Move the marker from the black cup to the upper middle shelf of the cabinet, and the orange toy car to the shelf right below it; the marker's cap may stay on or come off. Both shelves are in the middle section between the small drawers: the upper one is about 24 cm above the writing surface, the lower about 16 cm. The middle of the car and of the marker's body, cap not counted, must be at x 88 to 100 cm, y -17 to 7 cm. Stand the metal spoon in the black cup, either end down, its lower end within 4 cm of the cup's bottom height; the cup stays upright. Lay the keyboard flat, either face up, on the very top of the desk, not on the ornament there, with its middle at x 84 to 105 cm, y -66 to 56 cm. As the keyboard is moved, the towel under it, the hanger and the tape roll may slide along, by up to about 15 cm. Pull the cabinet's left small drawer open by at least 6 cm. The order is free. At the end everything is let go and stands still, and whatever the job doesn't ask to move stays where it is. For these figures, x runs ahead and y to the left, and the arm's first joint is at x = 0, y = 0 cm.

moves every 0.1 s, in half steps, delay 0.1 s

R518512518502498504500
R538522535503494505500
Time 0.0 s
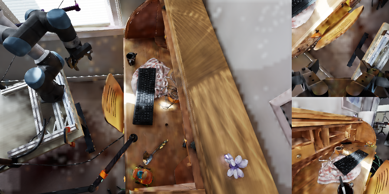C563 R413675396500600499438500422085

R570542566506490511492
R596558591510486516492
R619572613511482520485
R635582629512480523485
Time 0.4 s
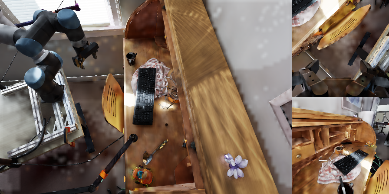C563 R420679402497600501441499419081

R645588638513480525487
R650590645512478526487
R652592646513478527487
R652594649513478527488
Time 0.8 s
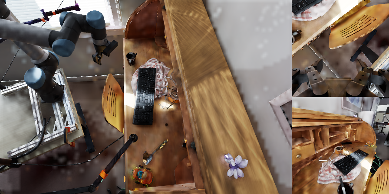C563 R440690420485599506449498414065

R652596649515478526487
R652596649515478526488
R650596647515478526487
R650596647513478527488
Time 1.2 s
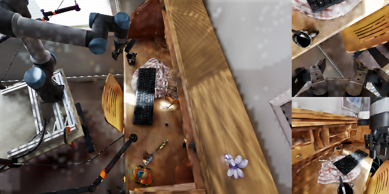C563 R456699435476596510456498410055

R644594642512478526488
R640592638512478526489
R618580620510482522491
R600570602510484519492
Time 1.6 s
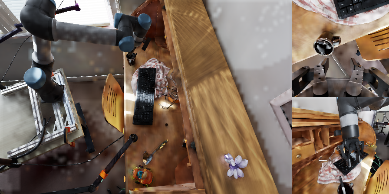C563 R475709452465593512465499406044

R568550571507490514500
R540534545505494510500
R520522525502496507500
R507514514
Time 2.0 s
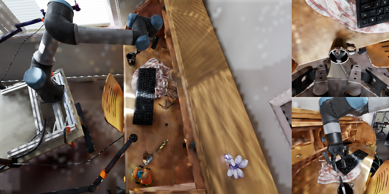C563 R485715462459590513469500405038

R502510507
R499508504
R497506503
R496504502
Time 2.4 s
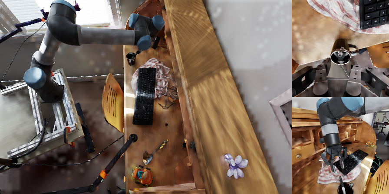C563 R486716463458590513470500405038

hold
hold
hold
hold
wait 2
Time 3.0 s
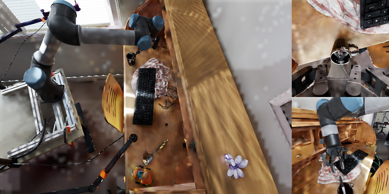C563 R485717463457589513470500404038

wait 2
R503496500
R503496500
R496512499
R489530501497500500500
R485540503
R480548504
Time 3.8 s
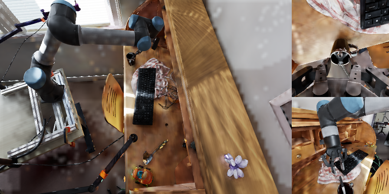C563 R484719463457589513470499405038

R479548506
R478548505
R478546505
R478544505
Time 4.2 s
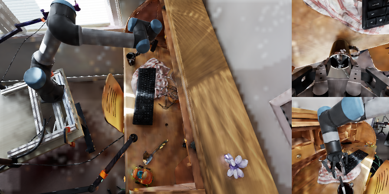C563 R482725464457589512470499405038

R483534504
R489522504
R492512503500500500462
R496506502500500500462
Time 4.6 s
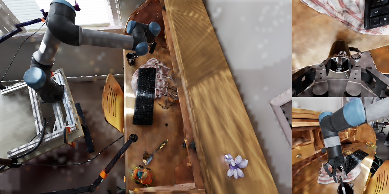C563 R480728464457589512470499405038

R497502503500500500462
hold
R499500502500500500475
R499500502500500500488
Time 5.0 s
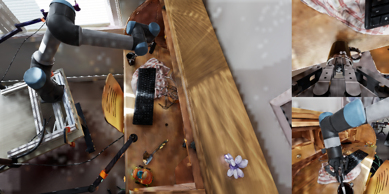C563 R480729464457589512470499405011

R500500500500500500488
R500500500500500500488
R507478498
R511456496
R518430494
R523408491
R521384484
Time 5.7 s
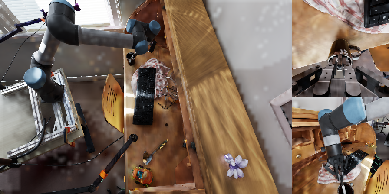C563 R481725464457589512470498405011

R515364479
R511366454495500485490
R506372429489500470490
R509412389481500442490
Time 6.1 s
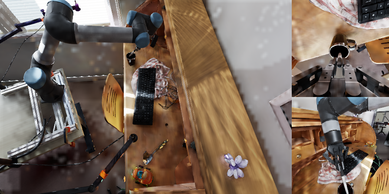C563 R482711462458590512470498405011

R512450357475500418490
R519476343470500400490
R526490338466500389490
R535486351464500382490
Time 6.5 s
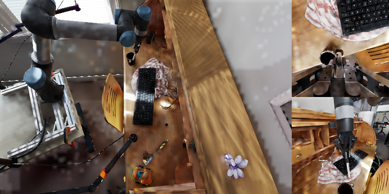C563 R484703448487599503471499404011

R544478366463500381490
R555464389464500379490
R562452406464500379490
R574440423464498377490
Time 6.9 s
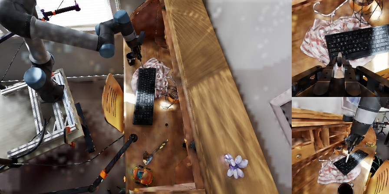C563 R490702432535593489471500404011

R579432436464498377490
R584426445463498374490
R587424454463498371490
R583428458464500377490
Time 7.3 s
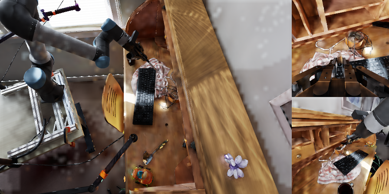C563 R499694425573565479472500404011

R579432463464500379490
R564444468468500396490
R552454473475500413490
R532472478481502439490
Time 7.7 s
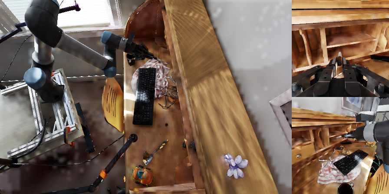C563 R509686421594524475474500404011

R519486484490502462490
R510498488493502481490
R508502491497502492490
R505506491
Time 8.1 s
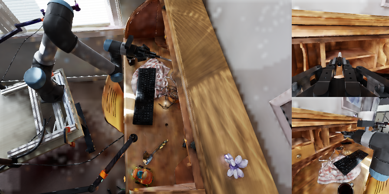C563 R512682420596503474474500403011

R504506493
R504506493
R504506495
R503504497
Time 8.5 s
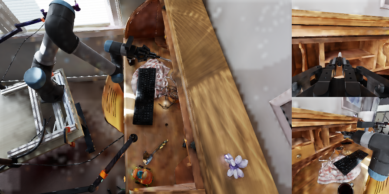C563 R512683419596501473473500404011

hold
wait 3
R524504494
R549508486
R586516476
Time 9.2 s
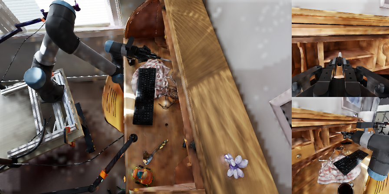C563 R513684419596502473473500404011

R615522467
R635526460
R647530455
R640528457
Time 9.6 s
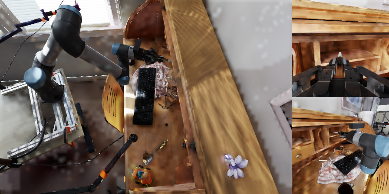C563 R526686415596502473473500404011

R632528460
R608526466
R589524473
R571522479
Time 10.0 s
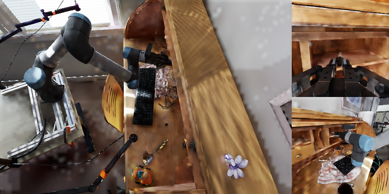C563 R541689410596502473473500404011

R558520484
R542516488
R526510494
R515508497500500500522
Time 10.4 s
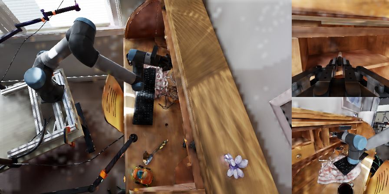C563 R549691408596502473473500404011

R508506499500500500522
R504506501500500500522
R502504501500500500522
R500504500500500500515
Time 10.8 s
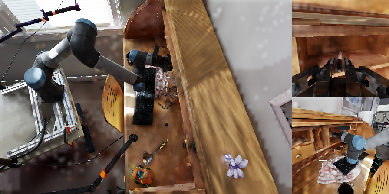C563 R550692408596502473473500404026

hold
hold
hold
hold
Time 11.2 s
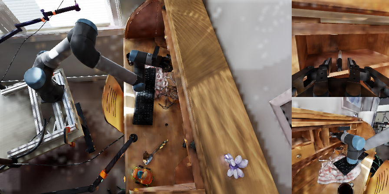C563 R550692408596502473473500404033

hold
R476494506
R454490513
R421486522
R395480531
R373494491500500506500
R361510447500502513500
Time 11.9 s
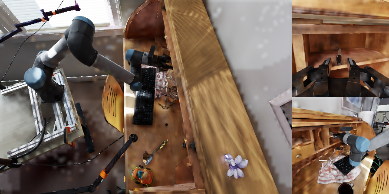C563 R543692409596502473473500404033

R368530389500506521509
R380544342498508527509
R391554311500510531513
R398558294498510533513
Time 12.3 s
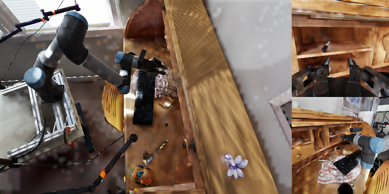C563 R527696398595510471471497404037

R403562285500510534510
R405564282498510536509
R405564279498510536510
R405564279498510536510
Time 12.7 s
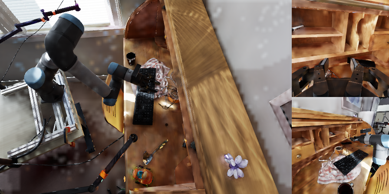C563 R516704372591523466467492406048

R405564279500508534510
R407566280500508531509
R407566280501506527510
R408566279503506524509
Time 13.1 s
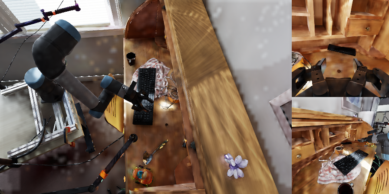C563 R505713345586536463465487407058

R408564279506504518510
R408566279507502514510
R407568280509498508510
R407570280511496502510
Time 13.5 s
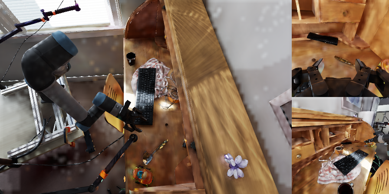C563 R493722315581544462465485408069

R408570279512494495510
R410568280515492489509
R413566285516490485509
R415564292516490482508
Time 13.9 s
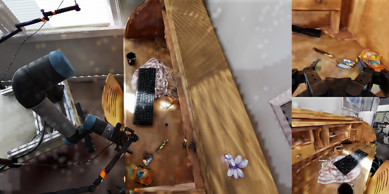C563 R484729292583544466466490406076

R427554324514490483506
R438544354512492486506
R458530401508494491500
R473518440505496494500
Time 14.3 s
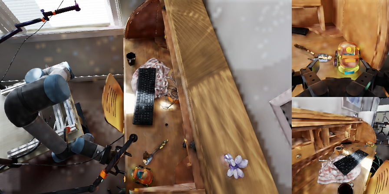C563 R475736270587540472470498405083

R486510467
R493506484
R498502493
hold
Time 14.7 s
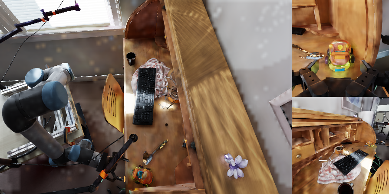C563 R472738264588539473471500404085

hold
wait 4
R517508496
R533518492
R550526488
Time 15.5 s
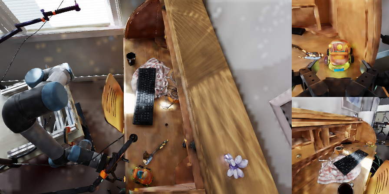C563 R473738264588539474471500404085

R561530487
R566530485
R563530485
R563528485
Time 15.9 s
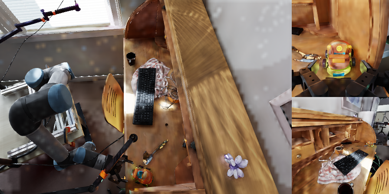C563 R479741262588539473471500404085

R560528486
R557526486
R554526486
R542520491
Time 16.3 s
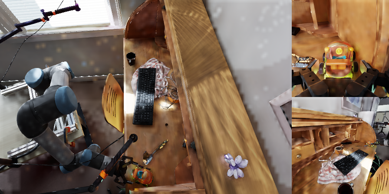C563 R486744260588539473471500404085

R528514495
R517508499
R509504502
R506502502500500500460
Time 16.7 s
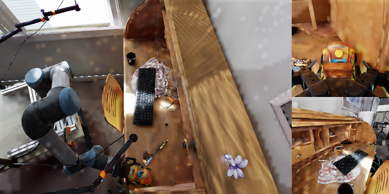C563 R490746258588539473471500404085

R503502503500500500460
R502502501500500500460
R500500503
R499500502500500500460
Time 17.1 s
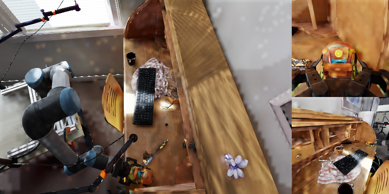C563 R490746259588539473471500404066

R499502502502500501460
R499502502502500501460
R499502502502500501460
hold
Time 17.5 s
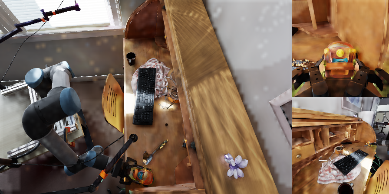C563 R490746259588539473471500404062

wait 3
R498478511
R496454520
R501422545
R505396565500498500490
R520394612498492499490
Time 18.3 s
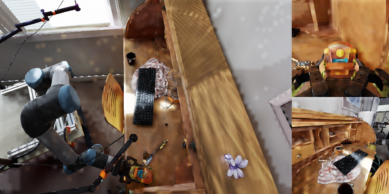C563 R490741262588540474471501404062

R533400652498488499490
R546414689498484499490
R554422713498482499490
R560428725498480499490
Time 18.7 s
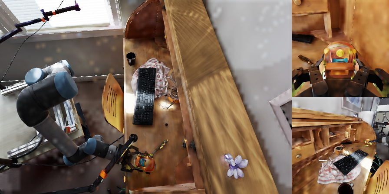C563 R495731281589540478476501403062

R562432732498480499490
R562432735498480499490
R561434737498480499490
R561434737498480499490
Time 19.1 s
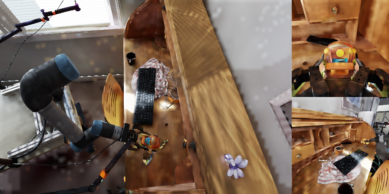C563 R502725305590540485483501401062

R562434738497480497490
R562434738497480497490
R562434738497480497490
R562434738500480497490
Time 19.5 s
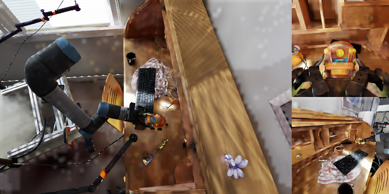C563 R510718333591540493492501400062

R562434738500480497490
R559436732500480497490
R557436725498480499490
R550442696498482499490
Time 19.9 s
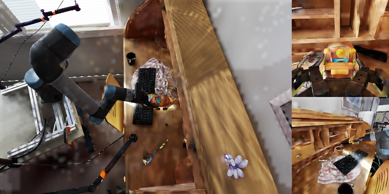C563 R517712362592540500500501400062

R543448668498484499490
R530458618500490497490
R518468574500494497490
R510476540
